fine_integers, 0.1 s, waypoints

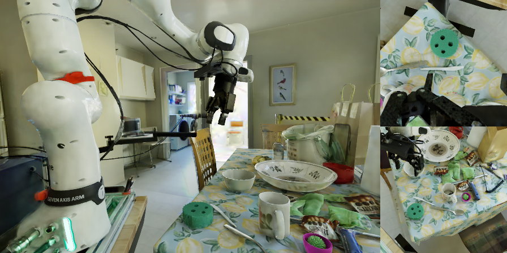R 389 144 308, -28 -8 -96, -29 96 1, 83. Camera 264 -482 355, 6 99 -8, 100 -7 -4
38892,14379,30760,4122,-28206,533,8315

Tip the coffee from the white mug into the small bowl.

39357,13847,30260,3237,-28241,250,4754
